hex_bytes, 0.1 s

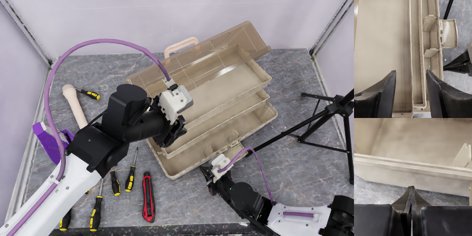R 70 775 211, -61 26 75, 77 -1 63, 0. L -1 571 272, 75 49 44, 50 1 -86, 38. Camera 842, -1 89 45, 100 1 0

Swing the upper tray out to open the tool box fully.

80380E80D8078047F6FFF7DC7FE8378057FA7F6955
